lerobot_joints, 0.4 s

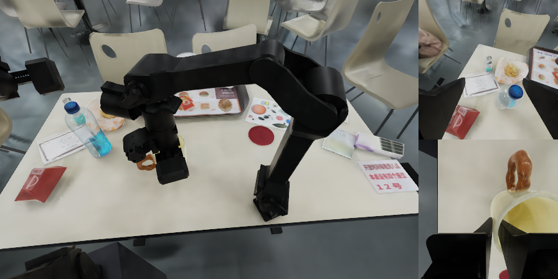R joints 51 90 71 -71 0 -34, 170 -22 112, 0 0 -100, 100 -9 0, 5. L joints 0 71 74 -43 0 -1, 359 229 271, 76 0 -65, 1 -100 1, 86. Camera -126 -2 547, 58 -24 -78, -38 -92 0
{"right_j1.pos": 50.8, "right_j2.pos": 89.8, "right_j3.pos": 71.0, "right_j4.pos": -71.3, "right_j5.pos": -0.1, "right_j6.pos": -34.3, "right_grip.pos": 5, "left_j1.pos": -0.1, "left_j2.pos": 71.2, "left_j3.pos": 73.7, "left_j4.pos": -42.9, "left_j5.pos": -0.1, "left_j6.pos": -0.9, "left_grip.pos": 100}

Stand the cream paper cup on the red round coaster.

{"right_j1.pos": 46.2, "right_j2.pos": 90.1, "right_j3.pos": 71.3, "right_j4.pos": -71.3, "right_j5.pos": -0.3, "right_j6.pos": -26.9, "right_grip.pos": 0, "left_j1.pos": -0.1, "left_j2.pos": 71.2, "left_j3.pos": 73.7, "left_j4.pos": -42.9, "left_j5.pos": -0.1, "left_j6.pos": -0.9, "left_grip.pos": 100}
